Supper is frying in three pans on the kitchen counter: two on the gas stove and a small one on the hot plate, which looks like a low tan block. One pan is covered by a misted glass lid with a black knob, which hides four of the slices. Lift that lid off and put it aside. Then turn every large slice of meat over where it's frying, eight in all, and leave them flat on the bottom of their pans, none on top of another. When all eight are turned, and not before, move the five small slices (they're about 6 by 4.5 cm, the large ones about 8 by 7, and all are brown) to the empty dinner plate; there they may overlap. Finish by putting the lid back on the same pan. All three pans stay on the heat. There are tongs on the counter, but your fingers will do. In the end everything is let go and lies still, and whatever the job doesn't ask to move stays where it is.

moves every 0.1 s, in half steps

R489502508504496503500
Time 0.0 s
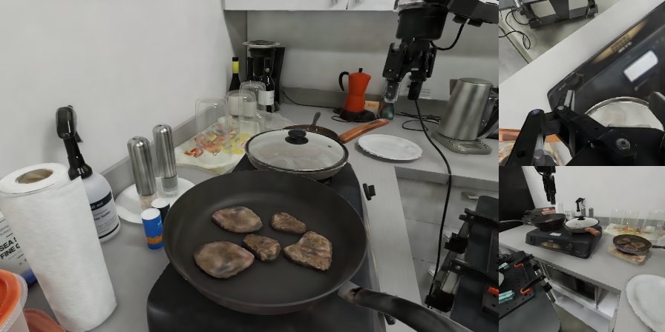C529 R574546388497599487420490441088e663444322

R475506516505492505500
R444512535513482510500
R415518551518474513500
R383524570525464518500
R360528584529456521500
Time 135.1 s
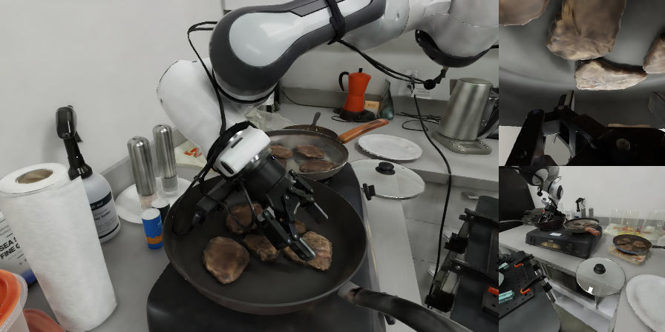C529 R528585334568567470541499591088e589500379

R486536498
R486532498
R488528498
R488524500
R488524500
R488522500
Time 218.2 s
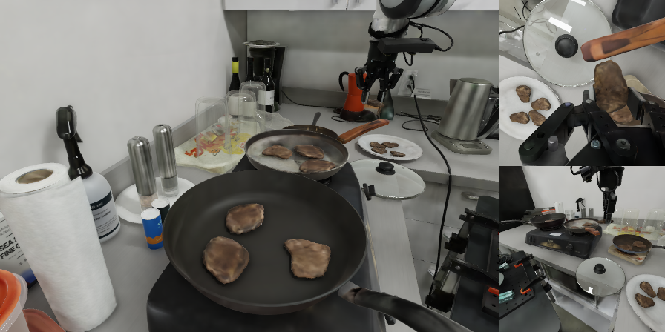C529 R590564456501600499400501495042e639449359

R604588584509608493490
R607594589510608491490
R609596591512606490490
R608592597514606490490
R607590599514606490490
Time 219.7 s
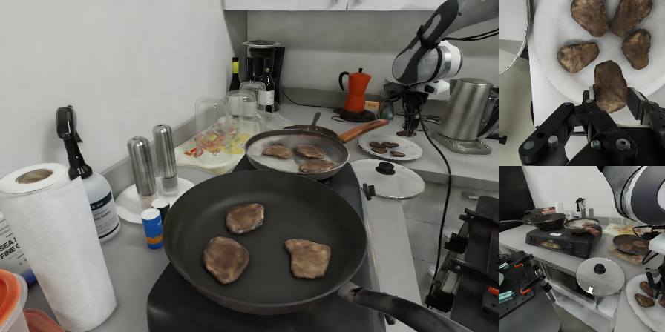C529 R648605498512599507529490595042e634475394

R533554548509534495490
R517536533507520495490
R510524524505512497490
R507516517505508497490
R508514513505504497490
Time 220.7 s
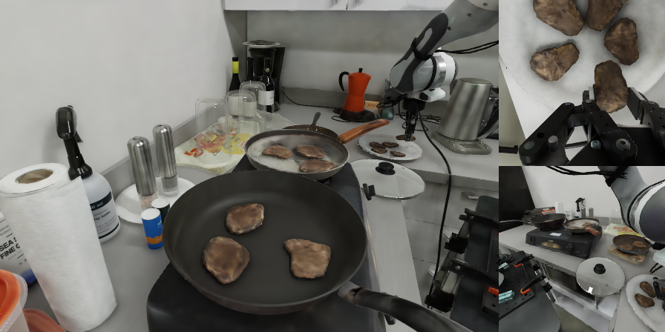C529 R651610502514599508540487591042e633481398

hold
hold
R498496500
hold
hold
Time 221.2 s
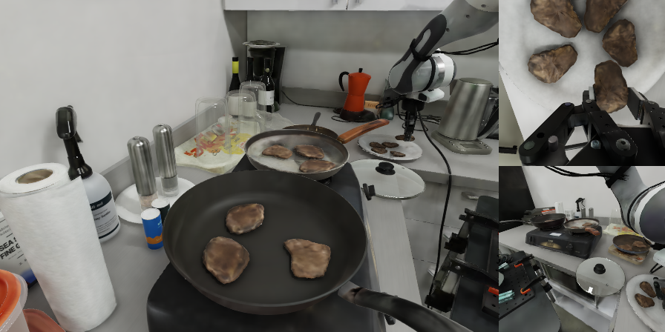C529 R651610503514599509540486591042e632482399

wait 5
R501510496
R501520496
R501538496
R500552498
R500552502
R497548504
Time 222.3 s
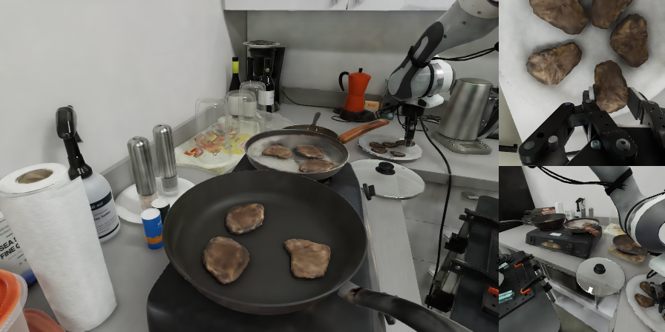C529 R652616502516598508539487591042e632485400

R495532507
R492520511
R492510511503500505514
R490504511503500505513
R490504509501500504513
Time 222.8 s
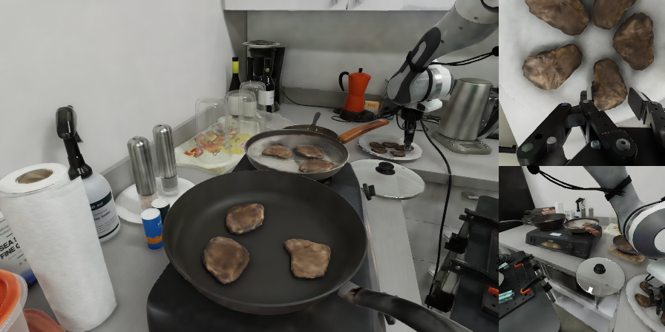C529 R652618502516598508539486591051e631486401

R491506507501500504508
R493506505
R497506504
R501504504
R502502502
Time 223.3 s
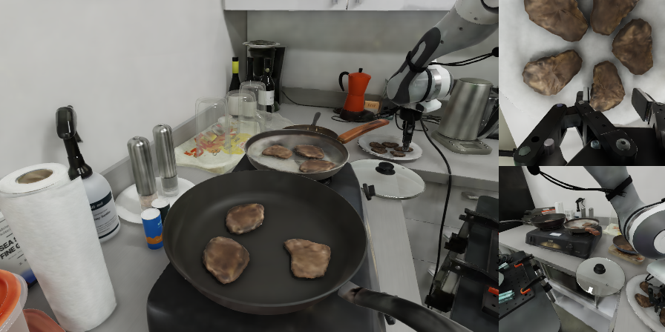C529 R651619502514599509540486590055e632487401

hold
hold
hold
hold
hold
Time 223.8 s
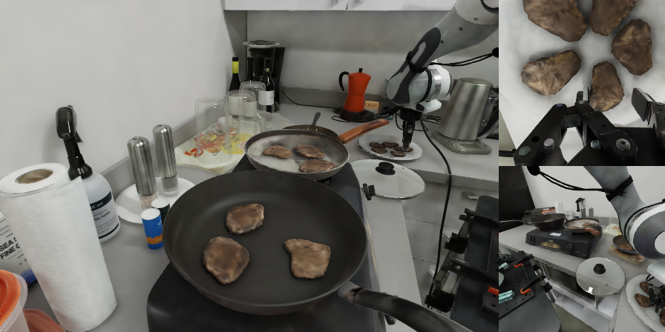C529 R651619503514599509540486591055e632487401

hold
R500488500
R500478500
R497460493498492500500
R494444487496482501500
R486436471491462505533
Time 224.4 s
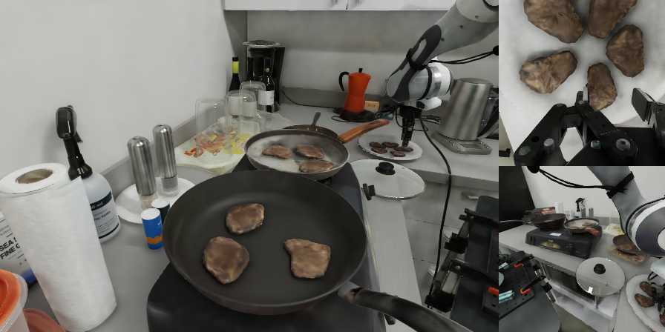C529 R650616505513599510534486593056e633485401

R479432454485446508533
R469444432482426513530
R464456421479412515522
R464466413481402515514
R462472411483396515505
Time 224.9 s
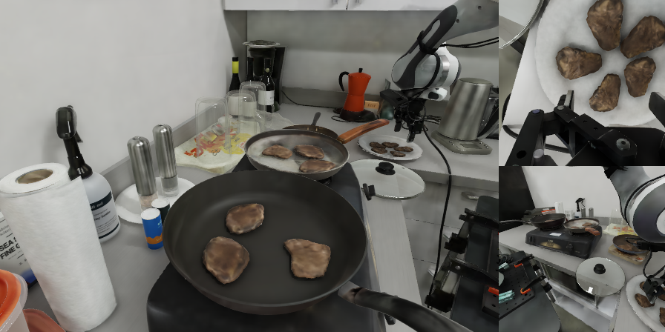C529 R643610499500600506487494599088e639478397

R462474411488394514500
R462474411490392514500
R464474413494392513500
R466474413498392514500
R466474413502392512500
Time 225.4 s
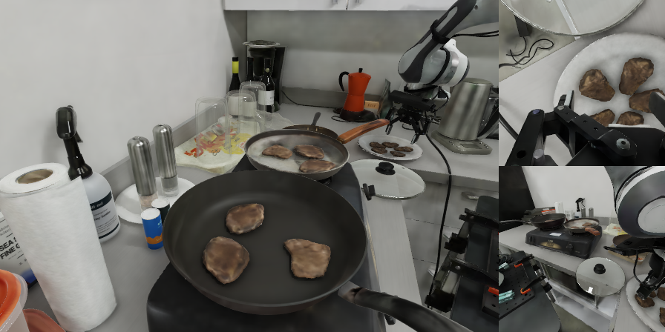C529 R635608488487599501428490569088e648472394

R466474413504392513500
R468476414508392513500
R467476416510394514500
R469478416514394512500
R469478418516394513500
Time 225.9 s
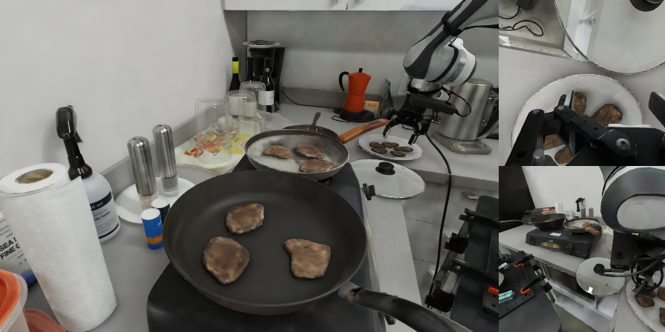C529 R627606478478597496403478508088e654468390

R469480420520394513500
R468480422522396514500
R468482422524396512500
R470482424527398510500
R470482424529398511500
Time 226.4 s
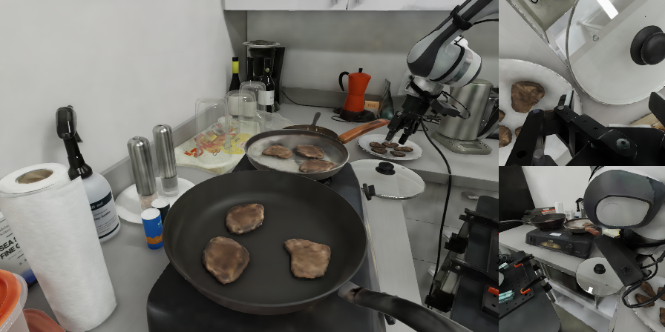C529 R619603468471595493423472443088e659465387

R470482424529398511500
R472484424531398509500
R474484425531398509500
R476486425533398508500
R476486425534398506500
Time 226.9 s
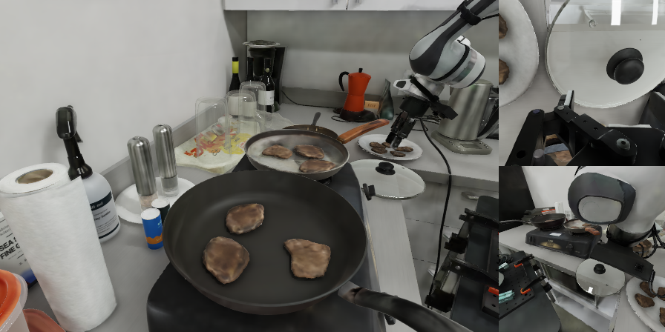C529 R611601459465593492476483404088e663462383

R481488430532406503500
R486490435530414503500
R497494447525432498500
R504496454519448497500
R512500465513468494500
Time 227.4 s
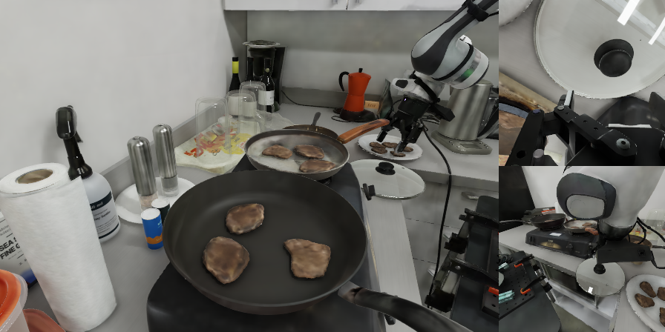C529 R606599452463592491520499402088e665461380

R515500472508480491500
R518502477506488491500
R518502479504492490500
R517502481502494490500
R517502481502496490500
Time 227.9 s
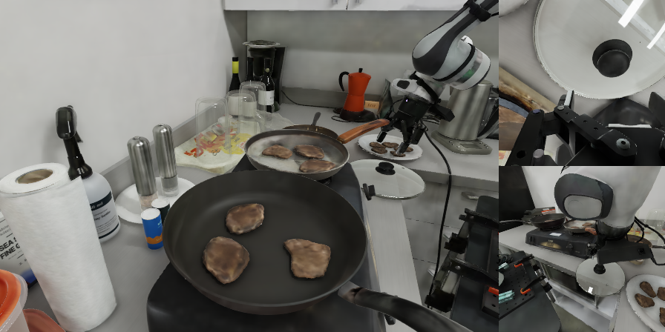C529 R606600451464593491526501404088e665460380

R515500482502498490500
R510498487501500492500
R507498493
hold
hold
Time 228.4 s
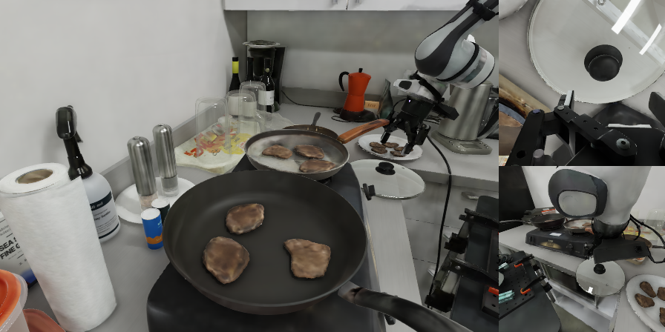C529 R608599448468594491527501404088e664458377

R495502503
R495502503
R495502503
R495502503
R495502503
R495502503
R497502504
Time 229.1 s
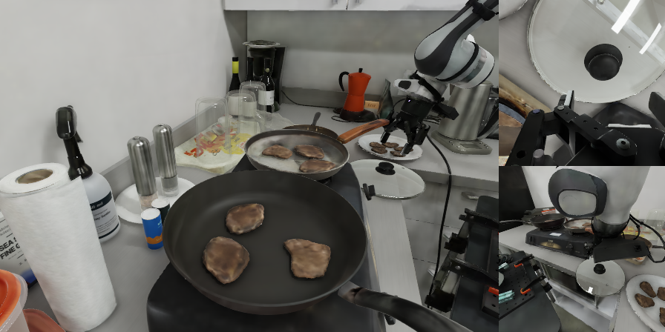C529 R608599448468594491527500404088e664458378

R497502504
R499502504
R499502504
R499512504
R499520504
R498536502
R498548502
R498558502
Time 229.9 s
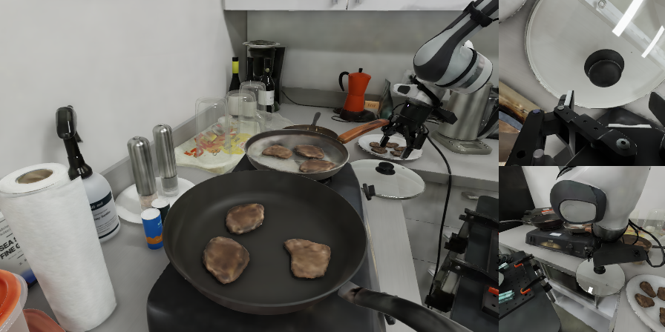C529 R608604448468594492527501404088e664460380

R497564504
R495556503
R495546505
R495532505
R497520506
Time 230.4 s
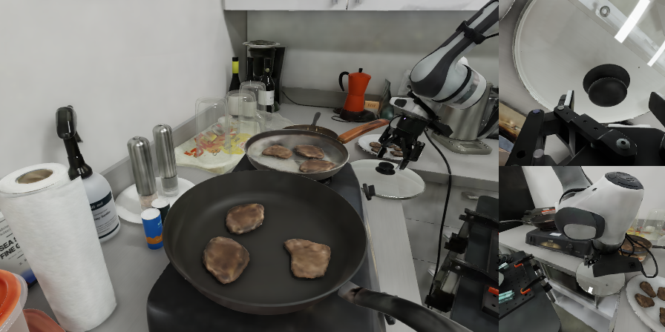C529 R608613448467594491527500404088e666466386

R497510506
R499504506
R499500504500500500460
R499498504500500500460
R500498502500500500460
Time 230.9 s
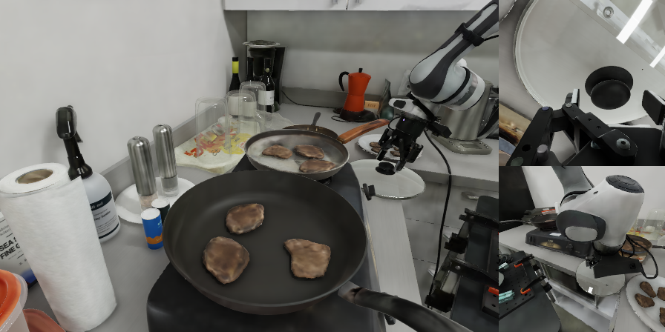C529 R608613449467594491527500404071e666467387

R500500500500498500460
R500500500500498500460
R500500500500500500460
R500500500500500500460
R500500500498500500460
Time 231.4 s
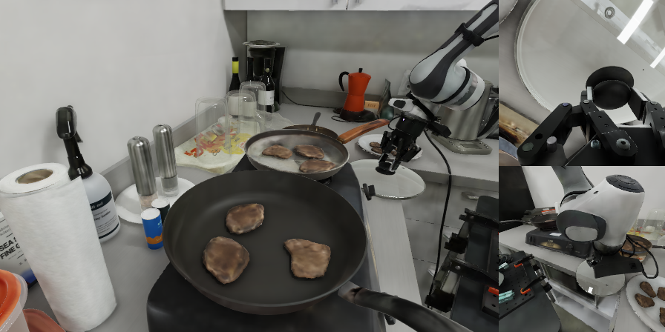C529 R608613449467594491527501404046e666467387

R500494500498500500460
R500488500498500500460
R500470500
R500452500
R500440500
R502432498
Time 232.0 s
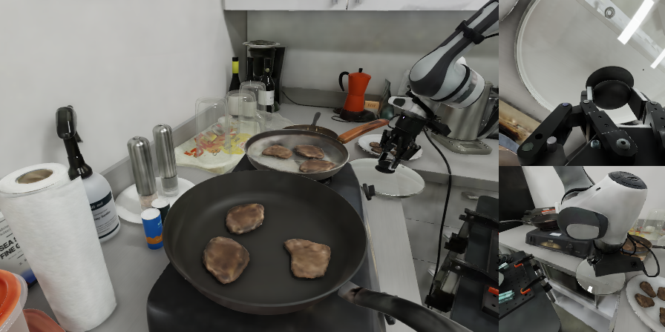C529 R608611449467594491527500404046e666466387

R504438499
R505450495
R503462492
R502468490
R500472490
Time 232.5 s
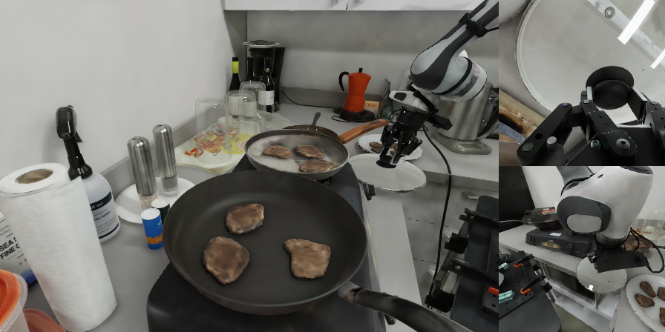C529 R608608450467594491528500404046e666464384

R500472490
R501474492
R505480493
R505488495
R505496497
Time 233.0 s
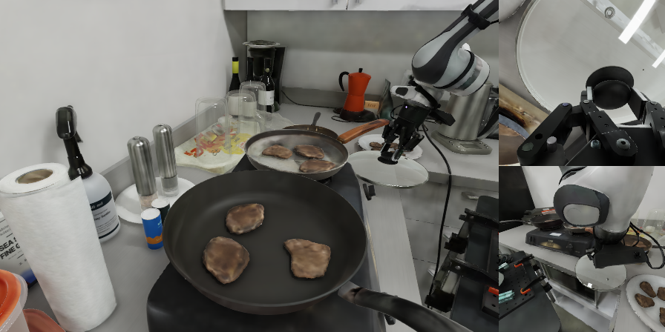C529 R608604449468594491526499404046e665461381

hold
R500506500
R499506504
R497504504
R497504506
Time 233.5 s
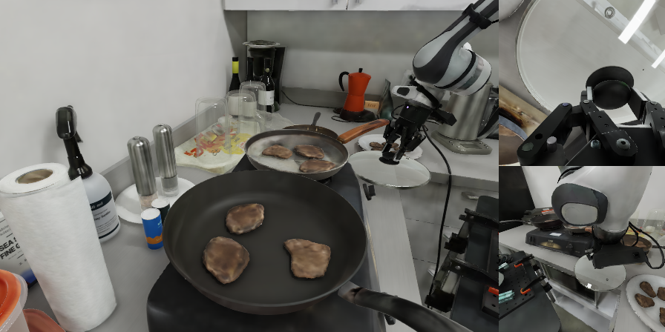C529 R608604448468594490527499404046e665461381

R495504505
R495504505
R495504505
R495504505
R498500512
R501496518
R507486534
R513476543
R520464562
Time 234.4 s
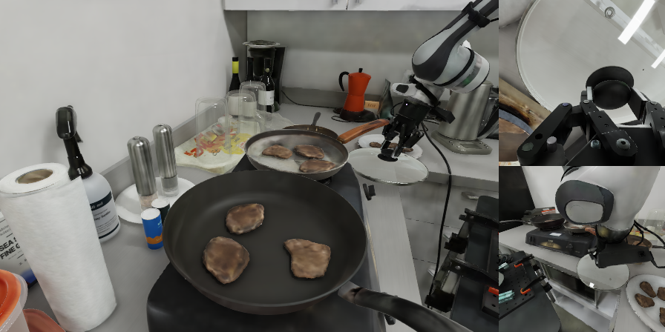C529 R609602452467594491527500404046e665461381

R526456577
R527448594
R525442604
R523436609
R520432613
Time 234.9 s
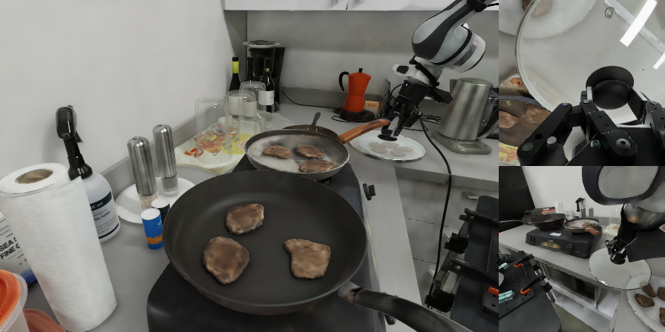C529 R612590468466594492526501403046e666462382

R514424612
R510418611
R504408600
R498400587
R490392563497502493490
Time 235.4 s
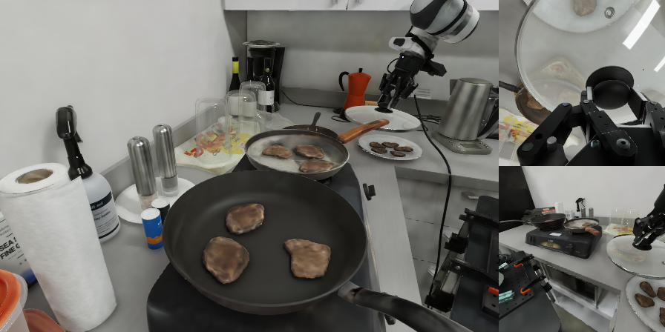C529 R612572485464593492528502404046e665464385

R483386544497502493490
R467392515497504493490
R455394491497504493490
R434410459497504493490
R420422434497506493490
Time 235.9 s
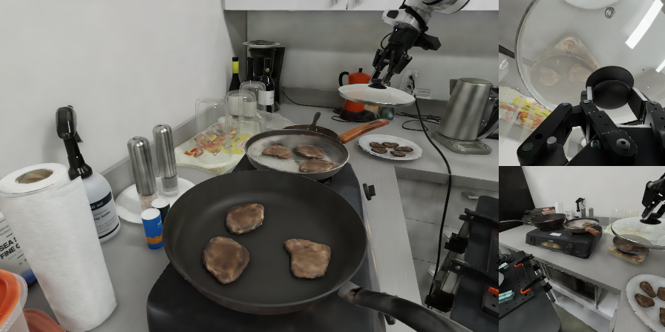C529 R602554487464593491530502404046e660462383

R405442411497506493490
R400462392497506491490
R397480378497508491490
R396492371502508490490
R396502371504510490490
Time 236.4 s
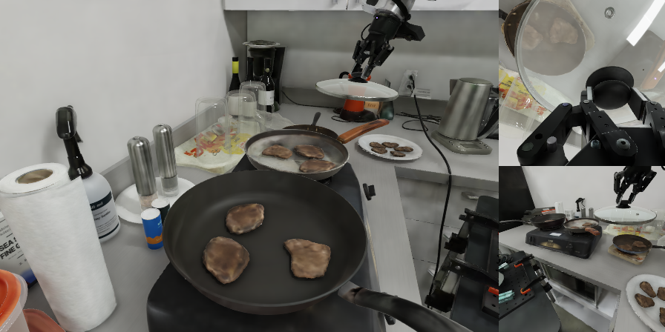C529 R578547468464592487531500405046e652454373

R398506370504510490490
R398506372506510491490
R399506374506512491490
R399504378506512491490
R398504382505512493490
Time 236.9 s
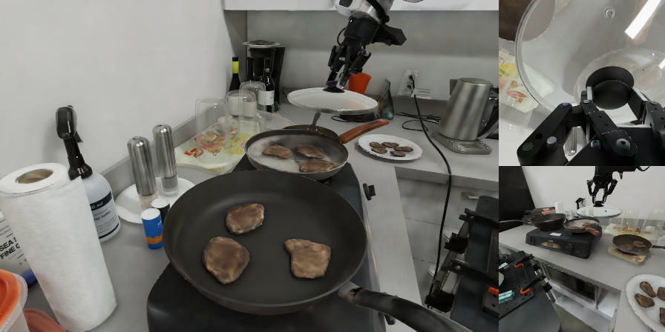C529 R553549443465593487532498405046e643449361

R403510389507510493490
R407516398507510495490
R418526407507510495490
R425534417505512497490
R440546435505510497490
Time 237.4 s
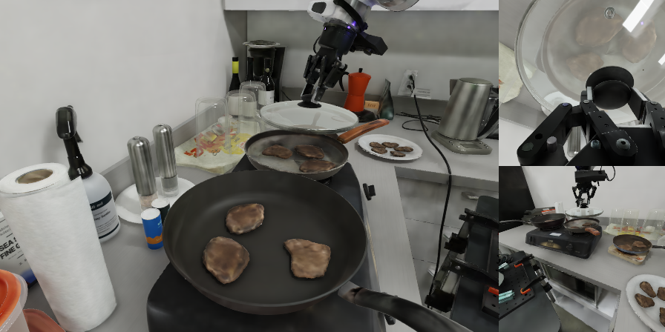C529 R534553421466593488531498405046e637448356

R452554449505510497490
R466562472505508497490
R478568488504508499490
R487562504504506499490
R494558513504506499490
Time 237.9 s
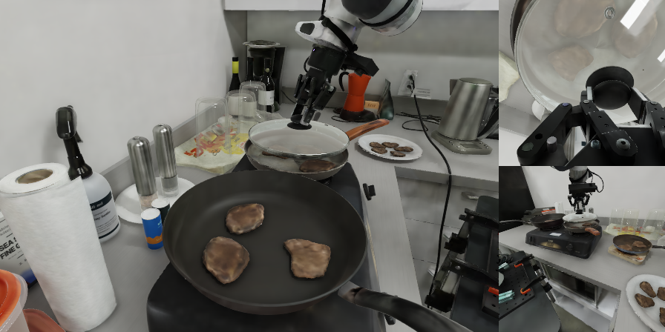C529 R528563413467594489529499404046e636449360

R497542518504506499490
R497530518504506499490
R497516516504504499490
R497508516504504499490
R498502514506504499490
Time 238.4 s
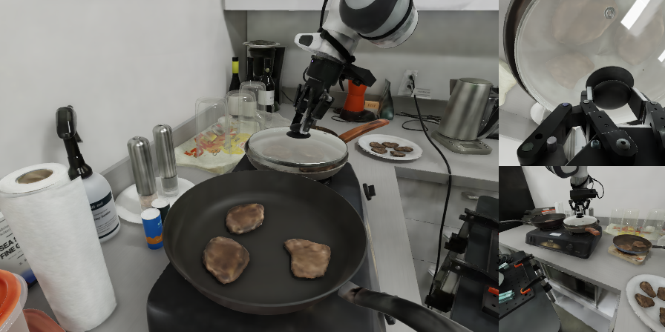C529 R528568413467593488529498404046e635451364

R497500516506504499490
R497500516506504499490
R498500514506504499490
R498500512504504499490
R499500508
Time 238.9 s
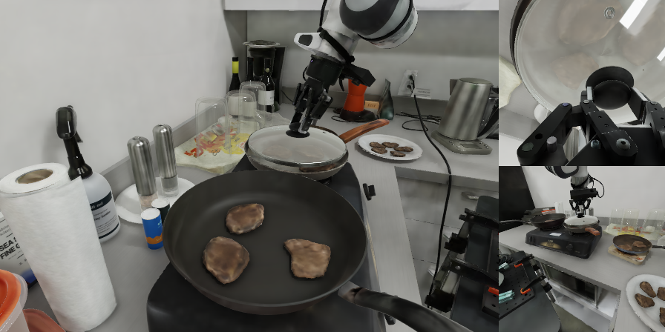C529 R528568415467594490528500404046e635451364

R499500504
hold
hold
hold
R498504502
R497510504
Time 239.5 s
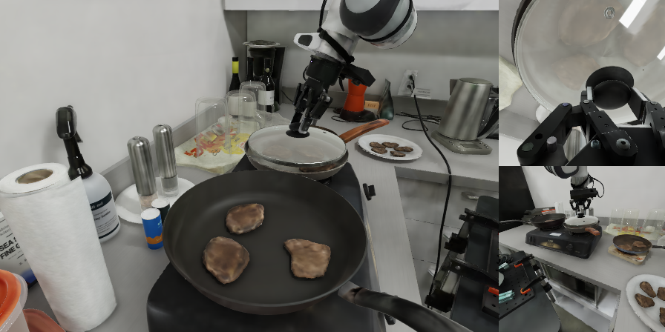C529 R528568415467594491527500404046e635452365

R497514504
R498518502
R498516500
R498512500
R498508500
